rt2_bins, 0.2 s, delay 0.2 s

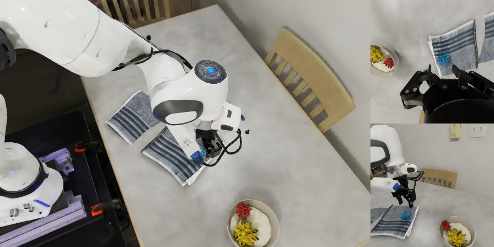R 512 -119 133, 0 0 -100, -10 100 -1, 68. Camera 290 -465 931, 22 47 -85, 91 -42 0

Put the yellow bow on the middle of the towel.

0 129 83 126 128 128 129 60
